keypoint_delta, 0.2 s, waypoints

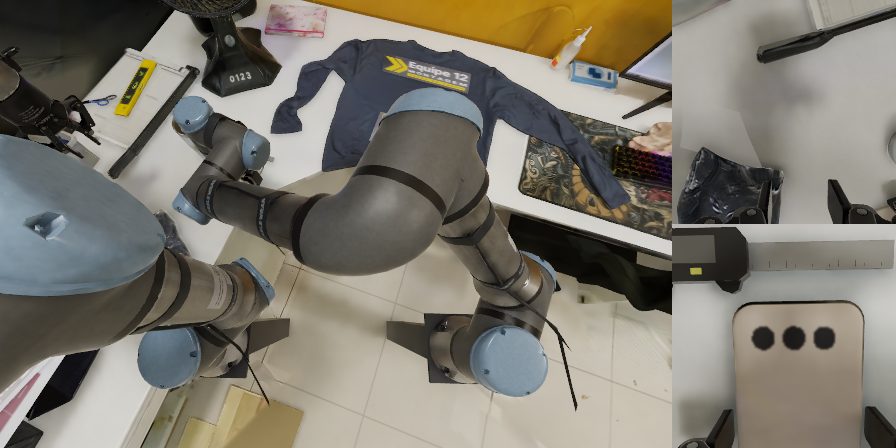R -292 761 388, 0 100 1, 93 0 -36, 88. L -561 520 355, 0 100 0, 66 0 75, 42. Camera 759, -1 95 31, 100 1 0

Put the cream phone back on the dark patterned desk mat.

R500499500536499486461500514 L500500500503500504497500497
